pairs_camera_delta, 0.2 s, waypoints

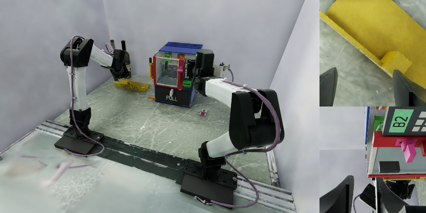R 141 -201 810, 10 -52 85, 6 86 52, 18. L -261 -198 1192, -15 -1 99, 93 -35 13, 54. Camera 627, 0 -82 -58

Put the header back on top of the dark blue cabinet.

R: position x=+0 y=+0 z=+0 rotation rx=+0.1 ry=+0.0 rz=+0.1 grip=-1 | L: position x=+19 y=-27 z=-9 rotation rx=+13.3 ry=+7.6 rz=+8.9 grip=+1
